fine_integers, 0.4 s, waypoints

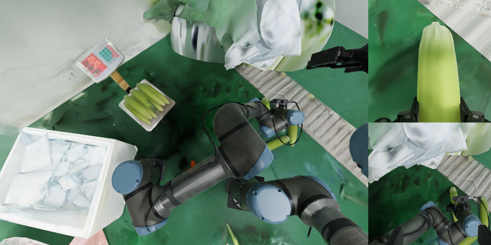R 377 -300 672, 48 2 -88, 1 -100 -2, 87. L 520 -433 49, 47 4 -88, 7 -100 0, 45. Camera 77 4 1003, 28 12 -95, 16 -98 -8
37691,-29962,67196,-30224,-107,-7729,8747,52038,-43253,4912,-30247,-1024,-7661,4509

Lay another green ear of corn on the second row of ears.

37692,-29962,67199,-30223,-107,-7730,8759,52115,-43367,7504,-30271,-1031,-7688,2238
